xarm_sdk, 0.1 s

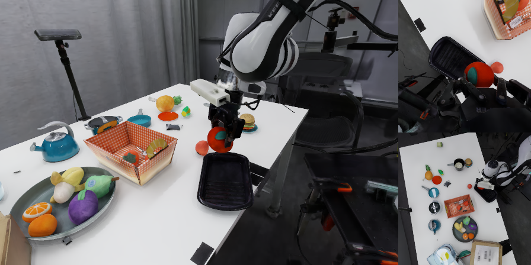R 499 -166 118, 15 3 -99, 60 -80 7, 71. Camera 487 398 459, 12 -86 -49, -99 -13 -2
arm.set_servo_cartesian([498.9, -166.4, 117.9, 176.1, -8.2, 37.5])
arm.set_gripper_position(687)

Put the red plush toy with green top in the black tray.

arm.set_servo_cartesian([488.8, -175.9, 94.2, 175.3, -7.9, 36.9])
arm.set_gripper_position(300)
